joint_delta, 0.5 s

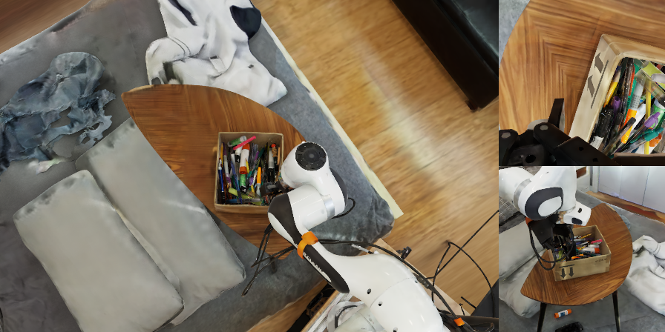R joints -12 -25 -8 -135 3 114 15, 412 -131 166, 5 8 -100, 56 82 10, 83. Camera 298 149 1503, 17 -19 -97, -74 -67 0

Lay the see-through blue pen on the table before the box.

R500637496620562534558500
